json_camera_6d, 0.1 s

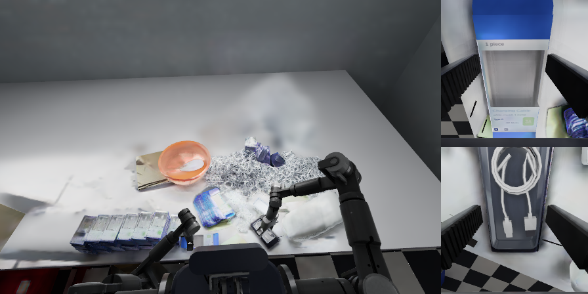R 250 475 1256, 1 67 74, 82 -42 37, 73. L -155 519 1235, 1 67 74, -4 -74 67, 74. Camera 1280, -1 -67 -74
{"right": {"position": [0.250, 0.475, 1.256], "rotation": [-0.565, -0.606, 0.560, 0.825, -0.423, 0.375], "gripper": 0.073}, "left": {"position": [-0.155, 0.519, 1.235], "rotation": [-0.999, 0.036, -0.013, -0.035, -0.739, 0.673], "gripper": 0.074}}

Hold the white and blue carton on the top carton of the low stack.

{"right": {"position": [0.250, 0.475, 1.256], "rotation": [-0.566, -0.605, 0.560, 0.824, -0.424, 0.375], "gripper": 0.075}, "left": {"position": [-0.155, 0.520, 1.236], "rotation": [-0.999, 0.034, -0.016, -0.036, -0.739, 0.673], "gripper": 0.074}}
